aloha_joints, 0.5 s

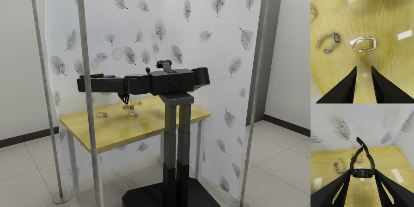R joints -65 18 76 -107 -28 -72 79, 628 -36 192, 79 10 -61, 13 -99 0, 56. L joints 81 -46 -92 96 79 -36 -67, 528 169 107, -1 -24 -97, -100 -7 3, 35. Torso joints 120. Base. Camera -1331 667 794, 87 -34 -34, -37 -93 0
[1.419, -0.811, -1.613, 1.668, 1.381, -0.629, -1.171, 0.35, -1.129, 0.313, 1.334, -1.864, -0.486, -1.261, 1.381, 0.56, 0.120, 0.000, 0.000, 0.000]

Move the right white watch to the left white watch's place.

[1.458, -0.842, -1.594, 1.483, 1.413, -0.842, -1.176, 0.36, -1.115, 0.277, 1.496, -1.922, -0.479, -1.418, 1.410, 0.37, 0.120, 0.000, 0.000, 0.000]
